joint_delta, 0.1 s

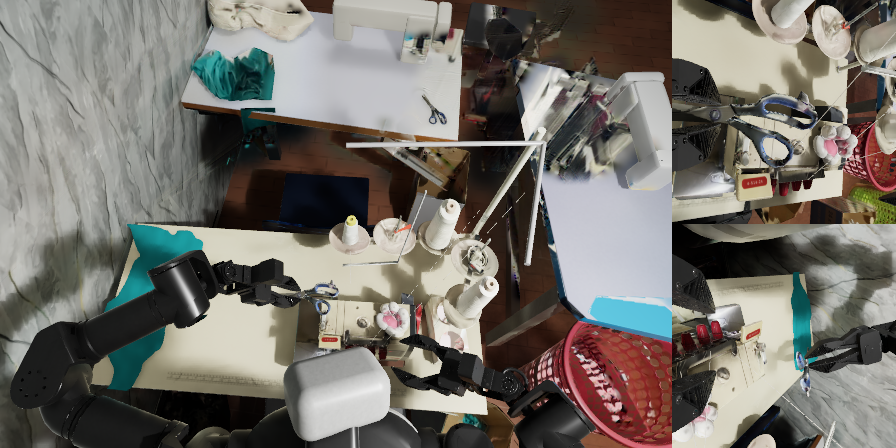R joints 109 -41 -87 -162 -58 -2 38, 204 -152 330, 35 80 -48, 92 -38 3, 59. L joints -114 71 -100 -133 69 47 -37, 360 95 306, 6 -62 -78, -100 -4 -5, 18. Camera 64 -10 1327, 44 0 -90, -1 -100 -1

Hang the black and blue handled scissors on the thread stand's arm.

R506655650553587370593501 L575568468543449310464482
